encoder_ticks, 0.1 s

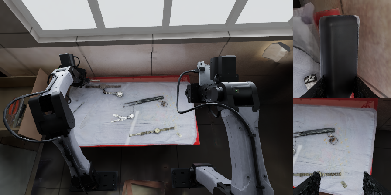R joints -1 74 87 -73 -10 -1, 295 -205 275, 49 17 -86, 8 -99 -15, 49. L joints 12 127 98 -31 0 -67, 531 344 50, 48 10 -87, 86 -23 45, 31. Camera 7 -25 821, 45 0 -89, -3 -100 -2
2039,2894,3038,1218,1935,2033,49,2187,3496,3161,1697,2045,1291,31

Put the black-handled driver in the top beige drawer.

2039,2894,3038,1218,1935,2033,50,2207,3402,3154,1583,2047,1368,20
